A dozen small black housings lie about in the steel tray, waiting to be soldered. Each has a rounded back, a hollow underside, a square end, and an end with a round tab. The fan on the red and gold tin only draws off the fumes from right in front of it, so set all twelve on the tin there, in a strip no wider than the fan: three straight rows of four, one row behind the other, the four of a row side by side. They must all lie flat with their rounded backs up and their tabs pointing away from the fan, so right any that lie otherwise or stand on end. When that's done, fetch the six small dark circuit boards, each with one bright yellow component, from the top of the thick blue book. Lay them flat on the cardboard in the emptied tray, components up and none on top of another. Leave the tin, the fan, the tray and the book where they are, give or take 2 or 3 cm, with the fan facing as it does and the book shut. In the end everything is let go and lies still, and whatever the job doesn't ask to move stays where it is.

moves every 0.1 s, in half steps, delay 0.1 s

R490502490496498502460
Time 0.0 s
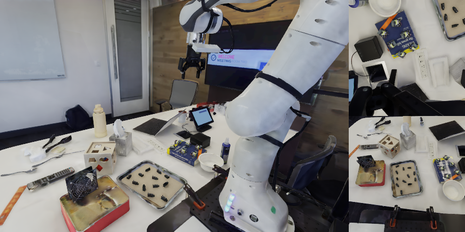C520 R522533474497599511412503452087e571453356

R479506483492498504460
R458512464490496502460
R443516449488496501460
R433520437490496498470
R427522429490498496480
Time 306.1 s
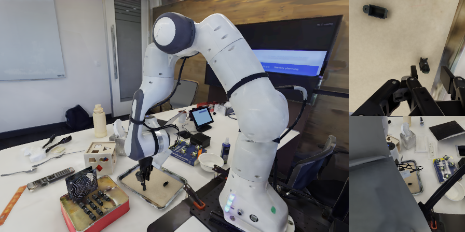C520 R472654418499600500463500407037e505488393

R494500500
R494498500
R494498500
R496498500
hold
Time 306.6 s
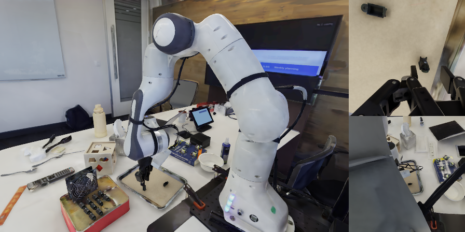C520 R471654418499600500462499407037e504489393

hold
hold
hold
hold
hold
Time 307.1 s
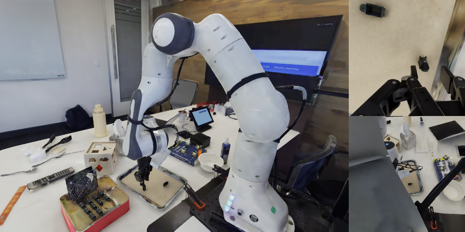C520 R471654418500600499461499408037e504489392

R496512502500504500500
R494524504500508500500
R492526506500508500500
R494532504500506500500
R494534502
R496528502
R496526502
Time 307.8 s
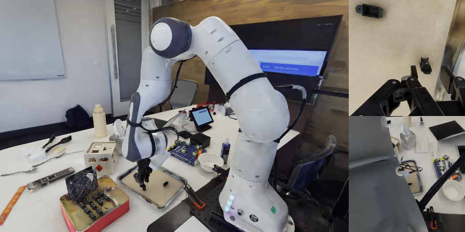C520 R471658418501600499457499409037e502492393

R494524502
R494520504
R494520504
R496518502
R498516502
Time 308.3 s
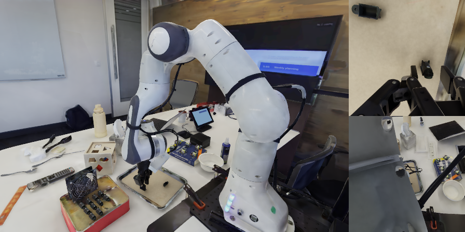C520 R471661418501600498457499410037e501494394

R498516502
R498514502
R496514502
R496512502
R494510502
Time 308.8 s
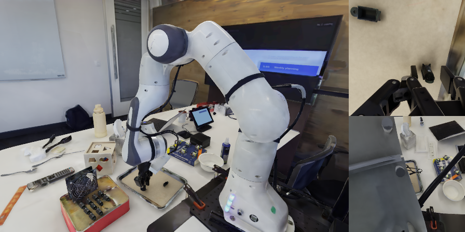C520 R472662418502600498457499410037e501495394

R494508502
R494508502
R494506502
R494506500
R496504498
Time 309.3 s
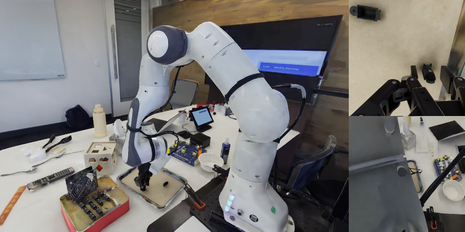C520 R471663418501600499457500410037e500496395

hold
hold
hold
hold
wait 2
R502500500500498500462
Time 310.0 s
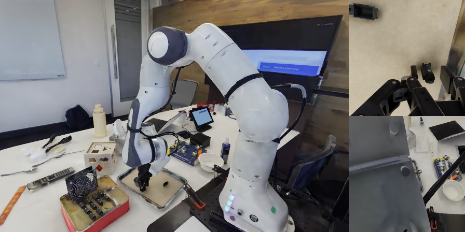C520 R471663418500600499456499410037e501497396

R502500500500498500462
R502500500500498500466
R502500500500498500476
R502500500500500500484
R502500500500500500484
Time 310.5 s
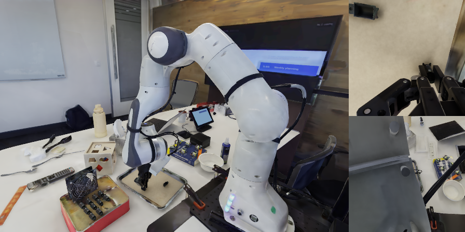C520 R471663418500600499457499410016e501496396

R502500500500500500484
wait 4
R500488500
R500478500
R502458500500496498490
R502438500500492498490
R504440500500476498490
R510450500500462496490
R514464499498452496490
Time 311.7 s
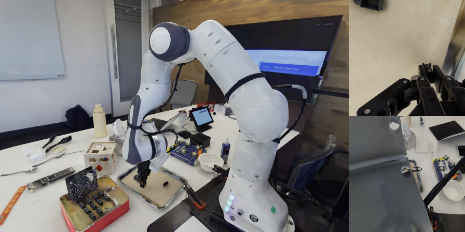C520 R469658419498600501466500406016e502493395

R518476501498448494490
R518482505498446494490
R516484507498446494490
R516484507498446494490
R514484507498446494490
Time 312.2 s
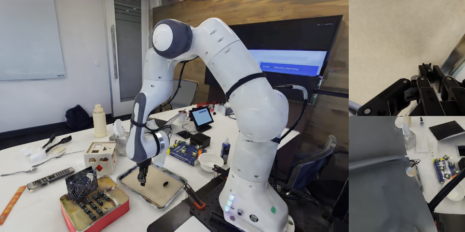C520 R469657420498600500500500400016e504492397

R514484507498446496490
R514484507498446496490
R514484507500444494490
R512486505500444494490
R512486503500444494490
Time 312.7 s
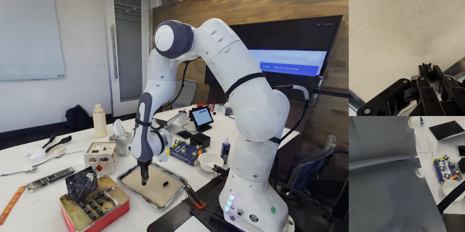C520 R470657421498600500535501406016e506492399

R512488505500446494490
R512488507500446494490
R512490509500446494490
R512500509500454494490
R510506508500464494490
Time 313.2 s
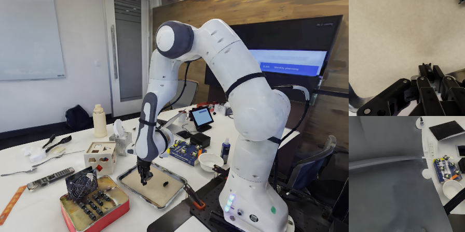C520 R470658421498600500564501424016e507492401

R510508508500478494490
R508514508500488494490
R506518508500494494490
R504520510500498494490
R503520512
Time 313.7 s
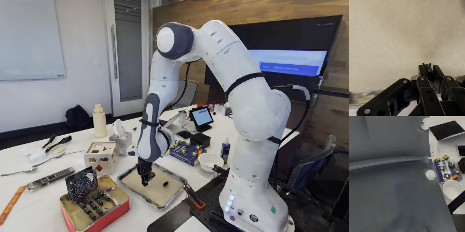C520 R471659421499600499571501430016e508493402

R501520512
R501518512
R501516512
R501512512
R501508514
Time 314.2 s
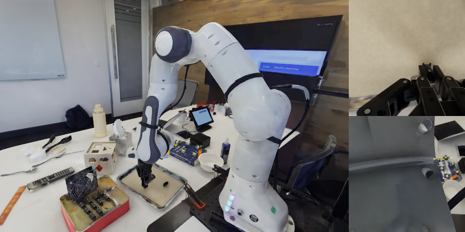C520 R471662420499600499571500430016e507495403

R501504514
R501502514
R502502510
R502502506
hold
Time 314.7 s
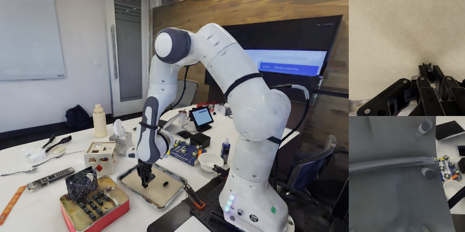C520 R471662422500600499571500430016e506496403

hold
hold
hold
hold
hold
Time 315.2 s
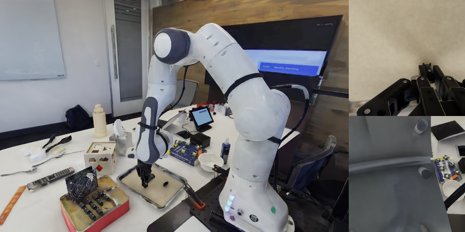C520 R471662422501600500572499430016e506496402

hold
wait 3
R500500498500500500538
R500500498500500500538
R500500498500500500537
R500500498500500500528
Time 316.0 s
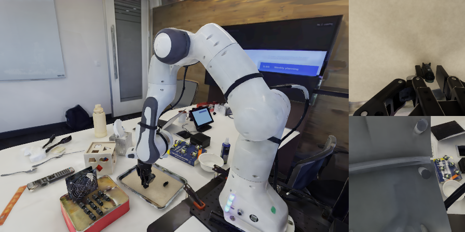C520 R471662422501600500572499430035e506496402

R500500498500500500518
R500500498500500500509
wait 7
R502488500
R502478500
R502458500502504500500
R502438500502508500500
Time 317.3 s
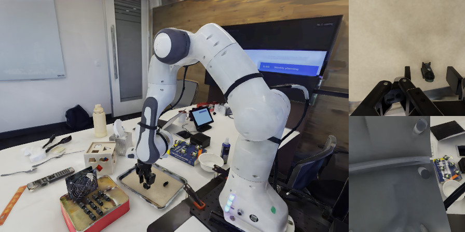C520 R471662422501600500571499430053e506495401

R506440500506522496500
R512448499508536490500
R514462499509546488488
R512474497509550486488
R512482497507552486491
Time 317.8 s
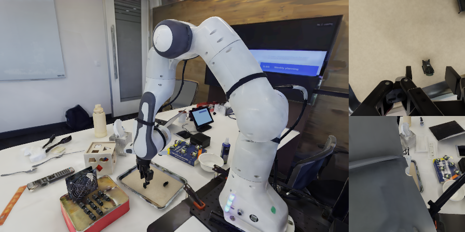C520 R471656423506600504556500417041e504491395

R512486501507552486500
R508486506506538490500
R502488508504522494500
R500490508502512498500
R500490506500506500500
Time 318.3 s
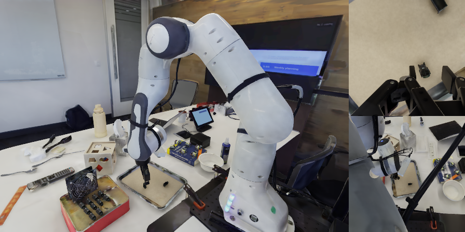C520 R473655423513599505537500407041e501490388

R500492506
R500492504
R498492502
R498492502
R498494500
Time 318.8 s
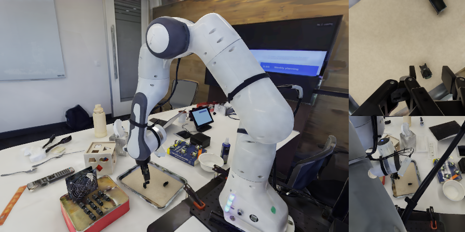C520 R473655423513599505535500406041e501490388

hold
hold
hold
hold
hold
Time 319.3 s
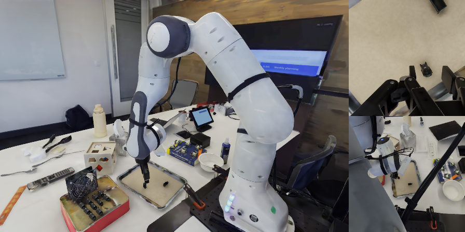C520 R473654423513599505535500406041e501489387

R504502502500516494500
R506502504502532490500
R504502506503544486500
R500502508505552484500
R498504508507554484500
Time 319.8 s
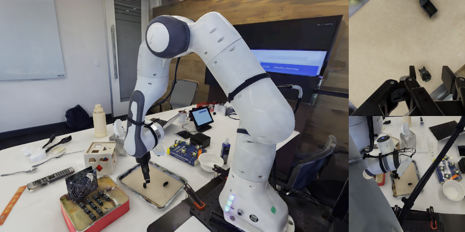C520 R475654423520598501519497402041e500489386

R498508510507556484500
R501514512505556482500
R503518514505556482500
R503522516503556480500
R503522518503556480500
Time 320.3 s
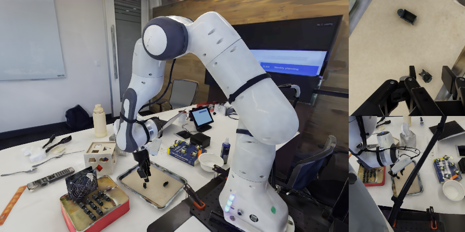C520 R476652423529595493486497401041e499490383

R501522518501556480500
R501522518501556480500
R501524518499556480500
R503524518499556480500
R503526518497558482500
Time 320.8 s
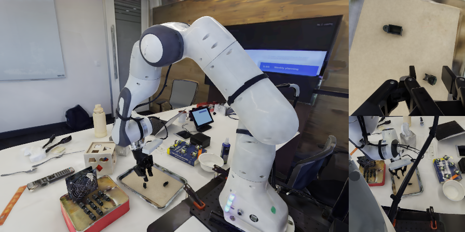C520 R476652423535591479455496411041e497494386

R503526520497558482500
R503526520495558482500
R505524520493558480500
R505524518491556482500
R505526518491556482500
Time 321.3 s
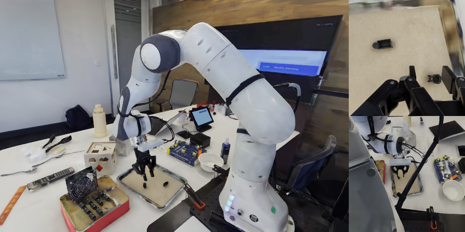C520 R477653424532586461427496431041e497499392

R505526518491556482500
R503528516491558482500e513544559
R503528514489558484500e517542559
R503528512487558485500
R502526510485558487500
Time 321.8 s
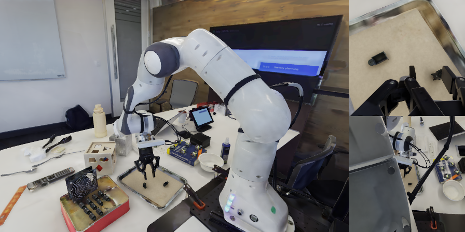C520 R477653425522581445409496459041e500503399

R500526510485558487500
R500526508485558489500
R500526506483558489500
R500526506483558489500
R502526506481558489500
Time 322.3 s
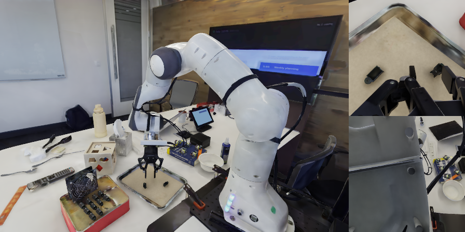C520 R477653426502574432400495492041e504506408

R502526506482556491500
R504526504482556493500
R504526504482558493500
R508524500480558493500
R510522498480558495500
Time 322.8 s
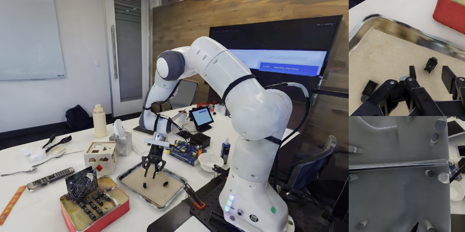C520 R475654427477566428403494525041e510508415

R512520495478556495500
R514520493478556497500
R514520491478556497500
R514520491480556497500
R516520489480556499500
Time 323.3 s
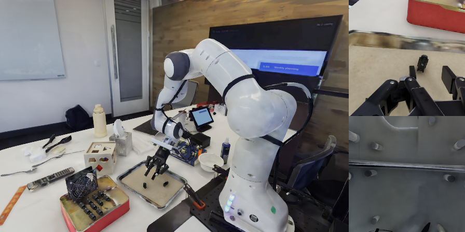C520 R474655429451556434418495556041e517509421

R517520487484540497500e541506530
R519520487490524494500e531506523
R517520487494512492500
R516522489498506492500
R515522487498504490500
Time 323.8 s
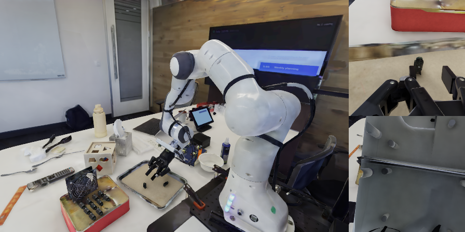C520 R474654429439551439428496569041e522509425

R515524487498504490500
R516520489498504490500
R512516493498502492500
R508510498498502494500
R504504502
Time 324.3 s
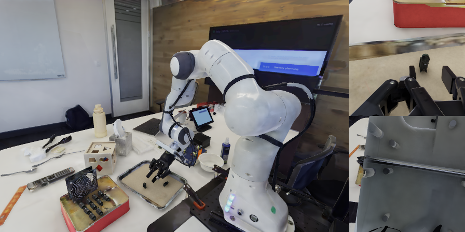C520 R476657427440553440429499570041e522509425

hold
hold
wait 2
R488508495
R480514491
R478516491
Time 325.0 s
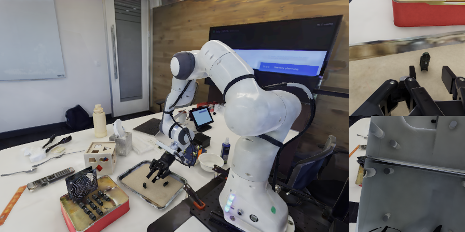C520 R475657426440553440429500571041e522510425

R480518491
R482520491
R486518495
R486518495
R486518497
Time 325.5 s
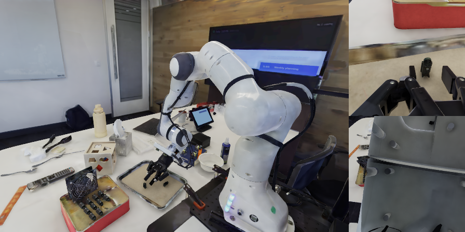C520 R473659424441553439428500570041e521511425

R484516497
R484516499
R486514499
R488514499
R490514496
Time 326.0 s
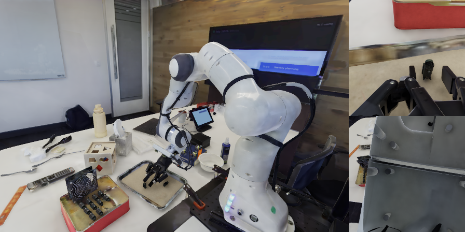C520 R472660423441553439428501569041e521512425

R490514496
R492514498
R492512498
R492510500
R492510502
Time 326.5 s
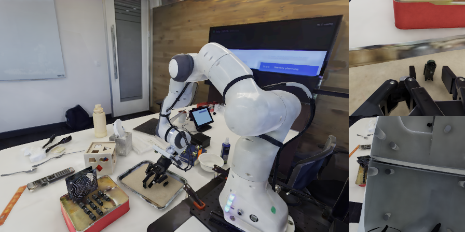C520 R472661422441553439428501570041e520512425

R492510502
R492508502
R494508502
R496508502
R500506502
R504504504
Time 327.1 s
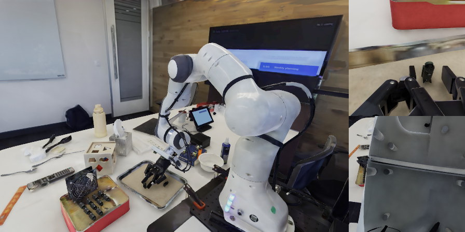C520 R470662422441553439429501570041e520513424

R506500504
R504498502
hold
R500496498
R500496498
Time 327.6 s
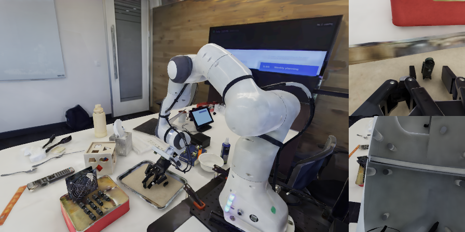C520 R471662422441553440429500570041e519513424

R500496498
R500496498
R500496498
R500496498
R500496498
R500496498
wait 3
R500498500500500500460
R500498500500500500460
R500498500500500500461
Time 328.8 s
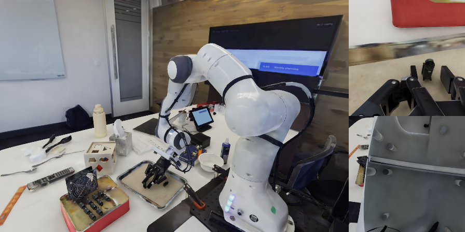C520 R471662422441553440429500570028e519513424

R500498500500500500472
R500498500500500500482
R500498500500500500485
R500498500500500500485
R500498500500500500485
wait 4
R500488500
R500476500
R502456498502498498490
